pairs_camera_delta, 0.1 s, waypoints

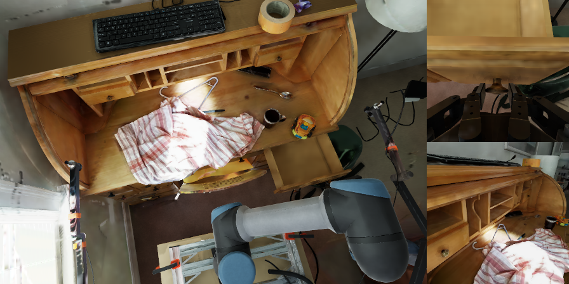R 591 209 1188, -13 -16 98, 96 -25 9, 32. Camera 1260, 0 -33 -94

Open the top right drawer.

position x=+4 y=+13 z=-5 rotation rx=-0.4 ry=+0.0 rz=+0.1 grip=-32
